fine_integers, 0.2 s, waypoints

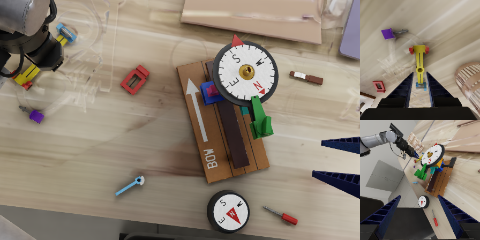R 208 -79 193, 14 89 -44, 57 -43 -70, 102. L 364 407 34, 0 0 -100, 56 83 0, 38. Camera 126 220 847, 17 -10 -98, 9 -99 12
20772,-7853,19311,-19952,-5337,-5208,10228,36450,40689,3397,9132,30037,-21,3752

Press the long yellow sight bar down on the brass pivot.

20773,-7898,19272,-19980,-5323,-5284,10340,36450,40689,2197,9017,30019,31,3788
